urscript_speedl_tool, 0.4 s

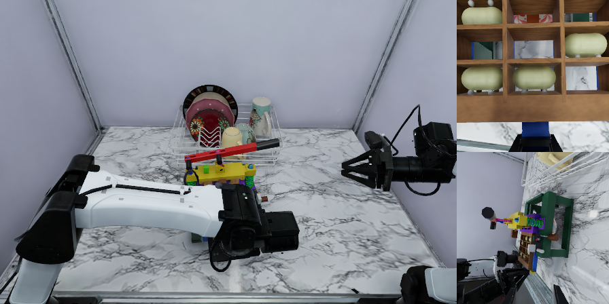R 302 422 444, -89 32 34, 39 91 16, 29. L 13 541 307, -5 90 44, 99 -1 14, 22. Camera 652, 1 64 77, 100 -2 0

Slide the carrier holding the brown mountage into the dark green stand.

speedl(in_tool([0.000, 0.000, 0.000, 0.00, 0.00, 0.00]), a=5) # right
rq_move(173) # right
speedl(in_tool([-0.017, 0.002, -0.014, -0.02, -0.10, 0.01]), a=5) # left
rq_move(255) # left
